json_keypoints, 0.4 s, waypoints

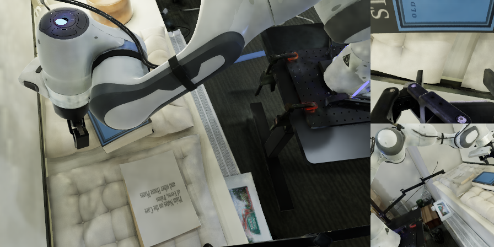R 824 145 139, 29 4 -95, -35 93 -7, 78. Camera 589 486 749, -6 -47 -88, -99 13 0
{"arm": {"points": [788.7, 140.8, 253.7, 841.4, 99.5, 142.7, 806.8, 191.1, 135.6]}}

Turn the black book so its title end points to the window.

{"arm": {"points": [783.6, 138.1, 195.1, 836.4, 98.4, 83.6, 798.8, 188.9, 76.8]}}
